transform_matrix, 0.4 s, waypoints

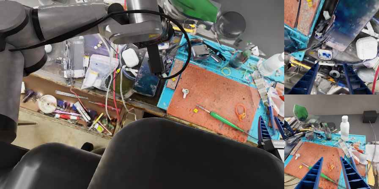R 271 -285 170, 80 29 -53, 26 -96 -14, 40. L 431 74 70, 15 -11 -98, -46 87 -17, 57. Camera 130 21 834, 16 5 -99, 30 -95 0
right matrix: 0.548 0.257 0.796 0.271 0.028 -0.957 0.289 -0.285 0.836 -0.136 -0.531 0.170; gripper: 0.040
left matrix: -0.874 -0.461 0.155 0.431 -0.479 0.871 -0.110 0.074 -0.084 -0.170 -0.982 0.070; gripper: 0.057

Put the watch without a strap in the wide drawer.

right matrix: 0.548 0.257 0.796 0.271 0.028 -0.957 0.289 -0.284 0.836 -0.136 -0.532 0.169
left matrix: -0.900 -0.419 0.125 0.445 -0.428 0.902 -0.056 0.056 -0.089 -0.104 -0.991 0.070
